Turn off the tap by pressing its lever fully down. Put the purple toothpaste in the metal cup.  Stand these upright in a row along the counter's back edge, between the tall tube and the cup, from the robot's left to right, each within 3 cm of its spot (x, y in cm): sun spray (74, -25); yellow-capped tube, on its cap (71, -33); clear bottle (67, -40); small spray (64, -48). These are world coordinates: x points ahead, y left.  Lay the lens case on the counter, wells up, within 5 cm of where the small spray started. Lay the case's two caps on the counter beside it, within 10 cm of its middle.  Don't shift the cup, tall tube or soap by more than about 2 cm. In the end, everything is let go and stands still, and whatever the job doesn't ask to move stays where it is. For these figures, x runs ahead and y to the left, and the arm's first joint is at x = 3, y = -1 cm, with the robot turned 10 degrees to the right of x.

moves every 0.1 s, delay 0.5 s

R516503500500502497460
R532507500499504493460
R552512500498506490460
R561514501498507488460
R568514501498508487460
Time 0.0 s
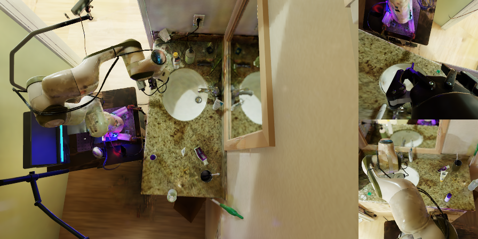C579 R449762365471595511468479592088e364678305

R568515501497509487460
R569515502497509486460
R569515502497508486465
R569514500498508486475
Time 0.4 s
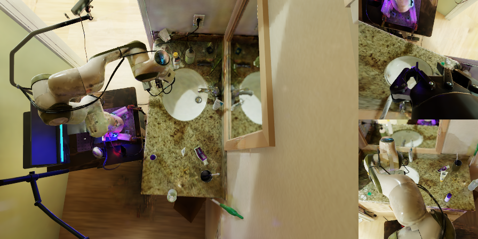C579 R469766365485598512473485595055e371678308

R569514500498509486485
R569514501497509486495
R569514501497508486500
R566512501498508487500
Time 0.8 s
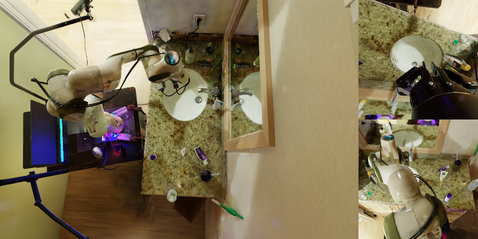C579 R497773365507599509484493598015e386679313

R562512500498508488500
R547509501498506490500
R536506502498504492500
R517501500499502496500
